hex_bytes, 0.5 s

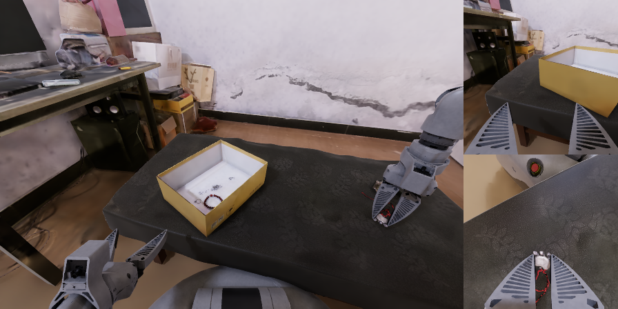R 450 472 343, -10 99 -12, -73 1 68, 28. L -241 464 281, -1 41 91, 100 2 0, 119. Base. Camera 538, 0 58 81, 100 0 0

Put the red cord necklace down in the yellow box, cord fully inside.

8B887677A7FD7CB7DECE780080080080080080001C800800800
